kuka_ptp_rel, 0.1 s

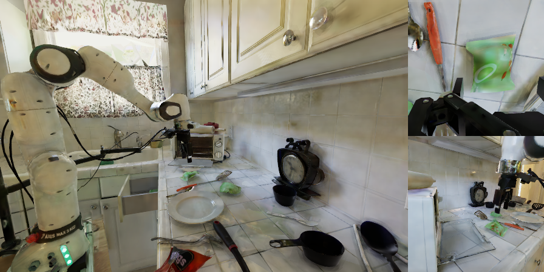R joints 15 -6 -11 -129 -5 127 17, 524 29 106, 6 -3 -100, 16 99 -2, 88. Camera 130 -728 368, 55 82 -15, 83 -56 -2

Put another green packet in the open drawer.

PTP_REL {A1 -0.13, A2 0.46, A3 -0.10, A4 0.68, A5 0.16, A6 -0.55, A7 -0.35}
